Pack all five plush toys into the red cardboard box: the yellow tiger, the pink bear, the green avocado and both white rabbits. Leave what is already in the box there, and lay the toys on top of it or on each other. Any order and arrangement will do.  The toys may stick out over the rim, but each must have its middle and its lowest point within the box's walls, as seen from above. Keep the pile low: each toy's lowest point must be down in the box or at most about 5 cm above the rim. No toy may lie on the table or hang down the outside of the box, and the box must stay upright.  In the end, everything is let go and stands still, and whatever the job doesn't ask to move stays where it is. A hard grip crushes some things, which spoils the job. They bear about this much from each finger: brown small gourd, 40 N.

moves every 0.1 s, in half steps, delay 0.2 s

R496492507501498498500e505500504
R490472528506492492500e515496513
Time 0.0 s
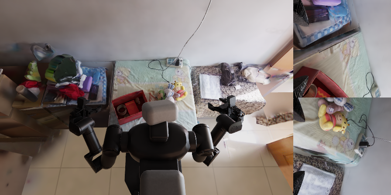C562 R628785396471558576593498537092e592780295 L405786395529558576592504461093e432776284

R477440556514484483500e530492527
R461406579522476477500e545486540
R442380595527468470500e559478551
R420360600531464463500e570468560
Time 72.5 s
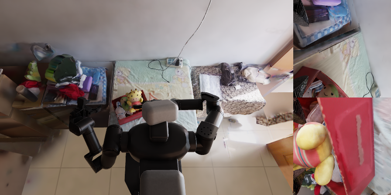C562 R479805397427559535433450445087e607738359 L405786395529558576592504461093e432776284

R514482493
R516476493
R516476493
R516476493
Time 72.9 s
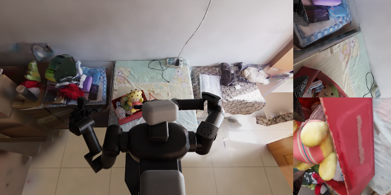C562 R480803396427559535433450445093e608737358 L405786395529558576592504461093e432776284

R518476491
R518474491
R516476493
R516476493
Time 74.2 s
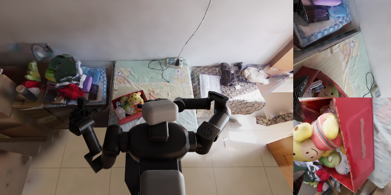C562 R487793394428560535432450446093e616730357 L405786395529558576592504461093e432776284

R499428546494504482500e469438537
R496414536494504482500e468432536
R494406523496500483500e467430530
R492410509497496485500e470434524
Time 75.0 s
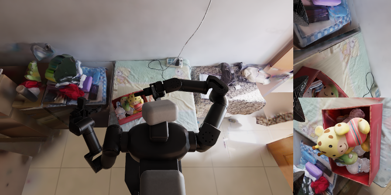C562 R487768401445578529421463452093e606710367 L405786395529558576592504461093e432776284

hold
hold
hold
hold
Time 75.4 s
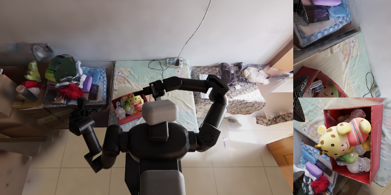C562 R487767402446579529421463452093e605708367 L405786395529558576592504461093e432776284

hold
hold
hold
hold
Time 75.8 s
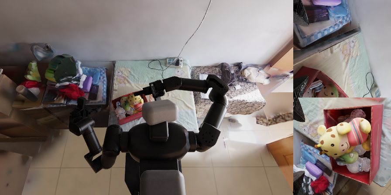C562 R487767402446579529421463452093e605708367 L405786395529558576592504461093e432776284

hold
hold
hold
hold
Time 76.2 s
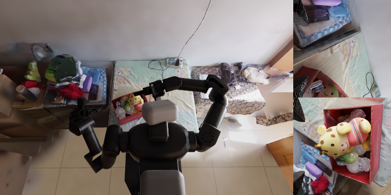C562 R487767402446579529421463452093e605708367 L405786395529558576592504461093e432776284

hold
hold
hold
hold
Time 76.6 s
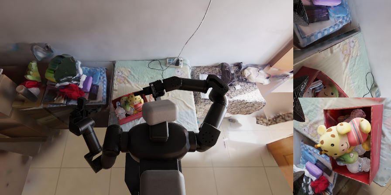C562 R487767402446579529421463452093e605708367 L405786395529558576592504461093e432776284

done
